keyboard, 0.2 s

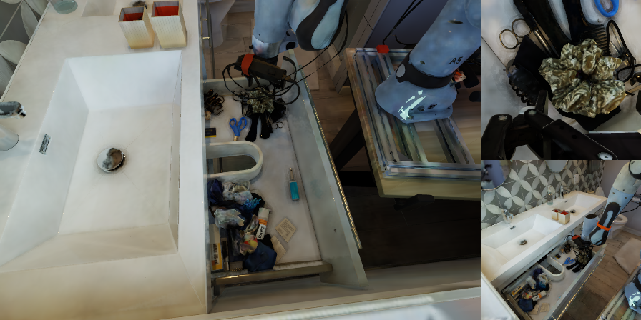R 78 598 583, 1 100 0, -90 1 44, 85. Camera 435, 0 89 45, 100 0 0

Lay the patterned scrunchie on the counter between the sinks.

> a2 f2 w1
